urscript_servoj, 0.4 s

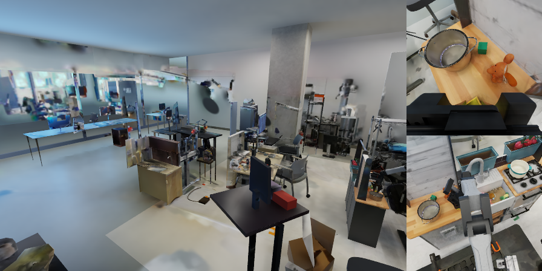R joints -13 168 133 -46 -38 -64, 534 -44 188, 26 58 -77, 84 -53 -12, 37. Camera 1027 2990 1475, 56 -79 -25, -81 -58 0
servoj([-0.2225, 2.9235, 2.3131, -0.8015, -0.6719, -1.1256])
rq_move(127)

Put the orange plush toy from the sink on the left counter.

rq_move(43)
